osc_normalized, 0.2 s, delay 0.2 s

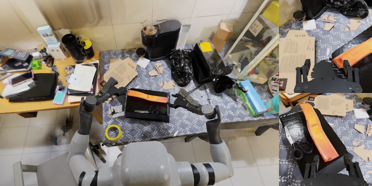R 436 -201 208, 58 61 -54, 77 -63 11, 56. L 542 119 217, 63 -60 -49, -73 -67 -12, 72. Camera 8 14 1187, 45 -2 -89, -6 -100 -1

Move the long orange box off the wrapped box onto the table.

[-0.060, 0.253, -0.069, -0.147, 0.106, 0.310, -0.09, -0.056, -0.270, -0.022, 0.128, 0.099, -0.389, -1.00]
